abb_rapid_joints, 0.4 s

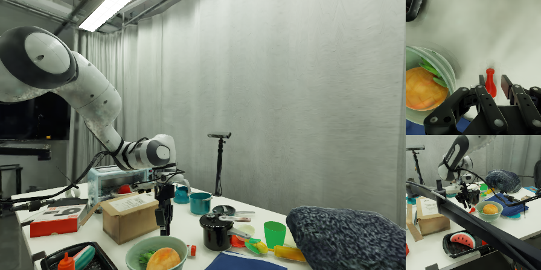R joints 33 36 -17 -97 -1 120 73, 596 161 64, -15 -23 -96, 78 57 -26, 32. Camera 192 -406 429, 72 69 -3, 69 -72 1
MoveAbsJ [33.3,36.1,-17.0,-97.4,-0.7,120.2,72.6], vmax, fine, tool0;
g_MoveTo 31.8;

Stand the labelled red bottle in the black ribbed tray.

MoveAbsJ [34.0,36.4,-17.4,-98.0,-2.7,121.8,73.1], vmax, fine, tool0;
g_MoveTo 32.1;
